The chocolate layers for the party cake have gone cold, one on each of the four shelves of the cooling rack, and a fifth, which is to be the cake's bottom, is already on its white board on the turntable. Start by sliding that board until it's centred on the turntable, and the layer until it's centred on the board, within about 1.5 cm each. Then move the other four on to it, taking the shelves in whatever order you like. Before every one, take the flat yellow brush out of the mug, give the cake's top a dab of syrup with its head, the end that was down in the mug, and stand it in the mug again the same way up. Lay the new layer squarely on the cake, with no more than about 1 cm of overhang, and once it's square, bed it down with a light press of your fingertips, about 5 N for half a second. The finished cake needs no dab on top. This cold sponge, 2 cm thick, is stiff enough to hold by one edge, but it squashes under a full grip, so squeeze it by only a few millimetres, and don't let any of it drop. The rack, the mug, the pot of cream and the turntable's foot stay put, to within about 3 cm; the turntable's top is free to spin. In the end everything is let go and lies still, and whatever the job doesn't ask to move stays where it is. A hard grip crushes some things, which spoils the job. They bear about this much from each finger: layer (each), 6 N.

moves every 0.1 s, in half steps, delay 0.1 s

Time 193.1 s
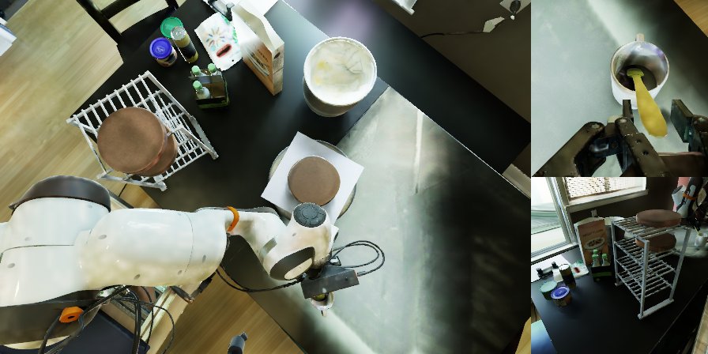C583 R533706192517578439404499472032e425588234

R504500502500500500468
R504500502500500500477
R504500502500500500480
R504500502500500500480
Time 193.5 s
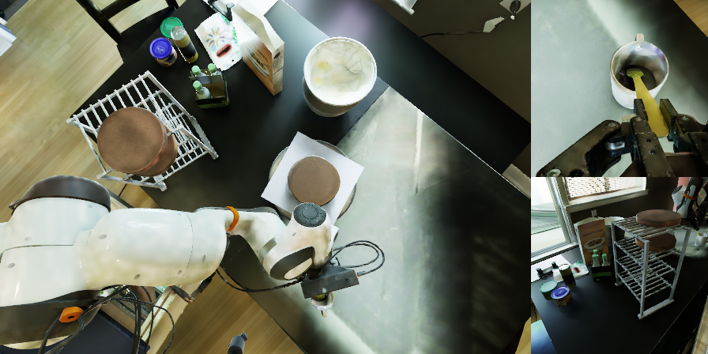C583 R533705192517577439404499472020e424587234

R504500502500500500480
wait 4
R500480504502500501490
R497454510504500502490
R495424511515500505490
R493400510529500510490
R489376508531500509490
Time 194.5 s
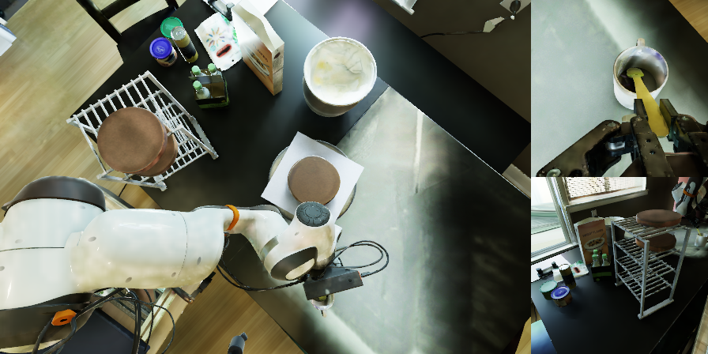C583 R534699193515580442404499473020e422584231

R490358502528500507490
R488346503518498504490
R487346509512498503490
R487348522508498502490
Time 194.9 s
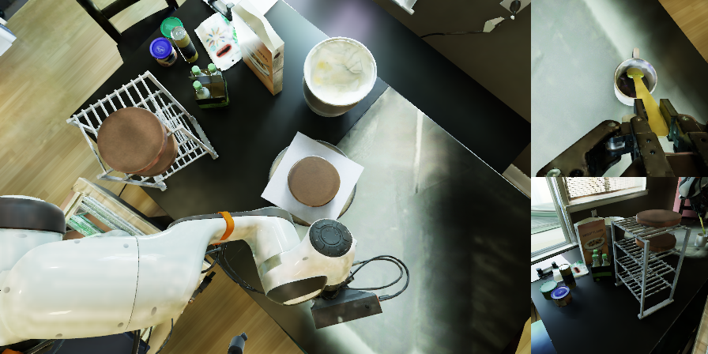C583 R533676192513585449404499474020e415574225

R488352530506498501490
R483378563505496498490
R478402594506496496490
R475444610505496494490
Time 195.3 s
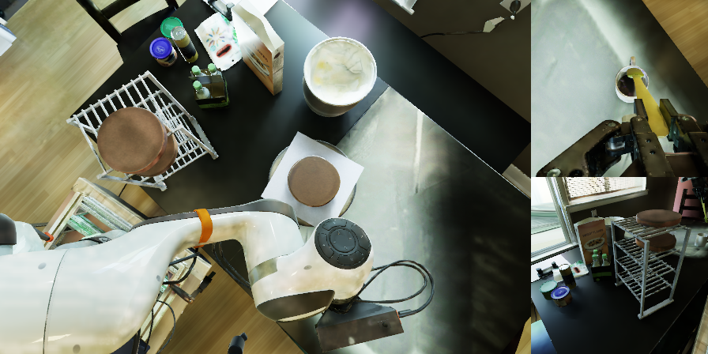C583 R532655199514586451404501473020e407568223

R476474613505498494490
R476494604504502493490
R480506568503502495490
R480506564502502492490
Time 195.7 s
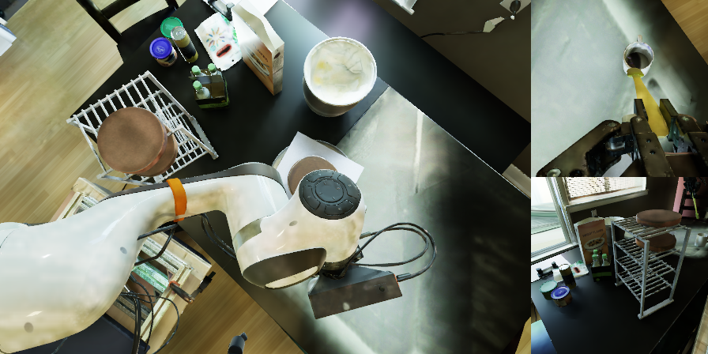C583 R529651216517587454404503471020e403566225

R479504565502502492490
R477500578503502490490
R479498565500502491490
R477496569500502491490
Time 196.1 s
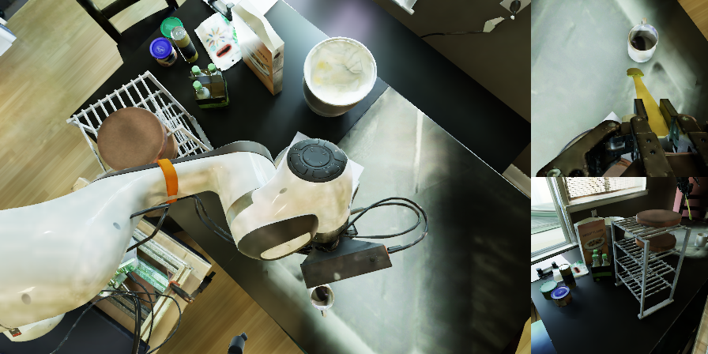C583 R528651227519587455405506471020e401566228

R476496571500502491490
R476498577501502489490
R479498561500502491490
R480498564500502491490
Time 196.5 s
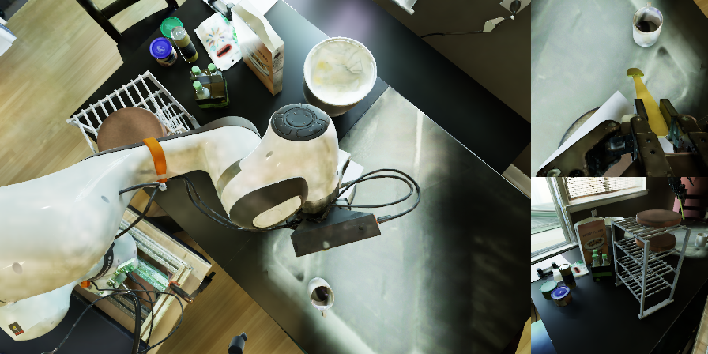C583 R525651240522587456405509471020e400566230

R480498568500502491490
R480496577500502491490
R484496561500502491490
R486494565500502491490
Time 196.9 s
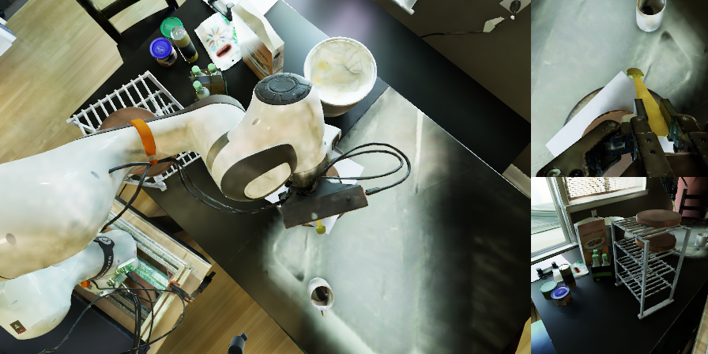C583 R522651251524587457405512470020e399565232

R489492568501502489490
R490492580499502488490
R493492565498502490490
R494494571498502490490
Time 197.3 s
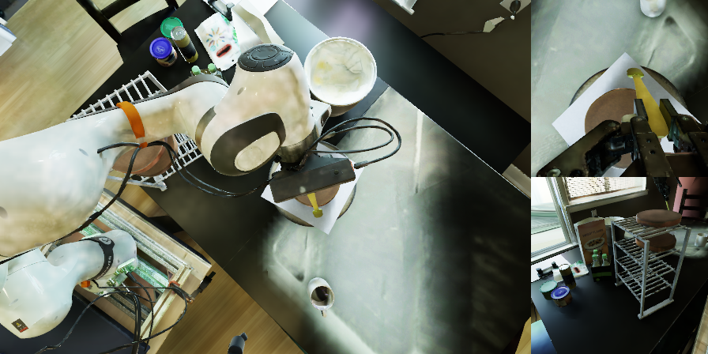C583 R519650262527587458406515470020e397566234

R497498574498502490490
R500500582499502488490
R503502566498504490490
R503512571498504490490
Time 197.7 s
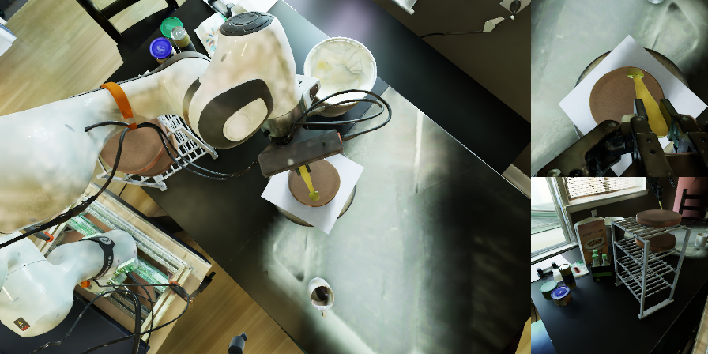C583 R516649273530586459406518470020e397566237

R506520574498504490490
R506524574498502490490
R509540558498502490490
R513548537497502492490
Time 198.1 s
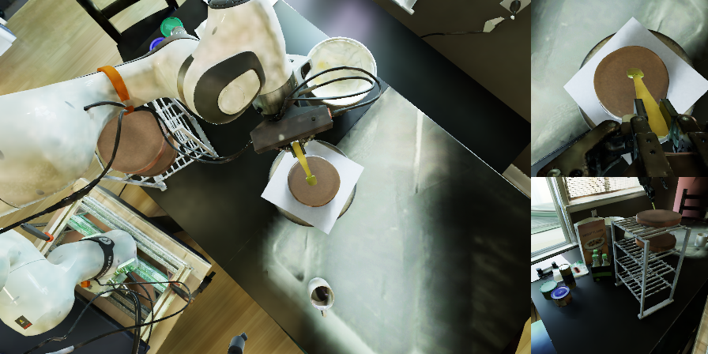C583 R513651284531586460407520470020e398568241

R517552520497504492490
R522542511499502493490
R522538509499502493490
R522532509502500492490
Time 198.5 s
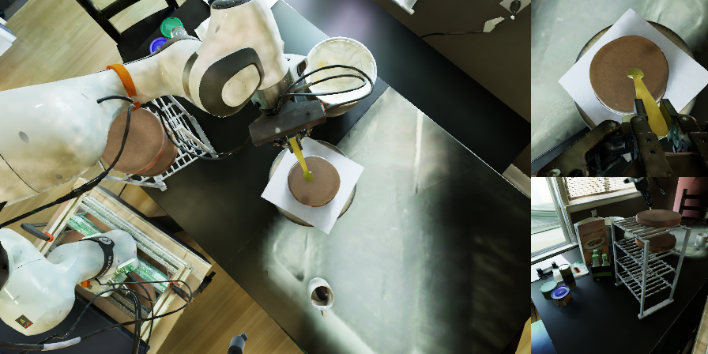C583 R513658285531585458406519471020e399570244

R523530507502500492490
R522528506502500492490
R520530505502500492490
R519530503502500492490
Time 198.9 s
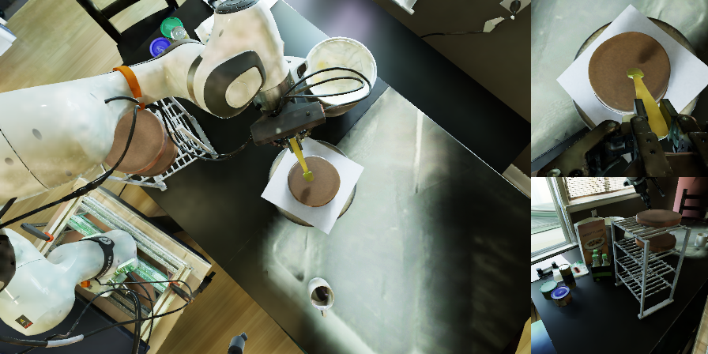C583 R513660286531585458406520471020e400571245

R519532503501500494490
R517528502501500494490
R517522502501498494490
R517516502502498492490
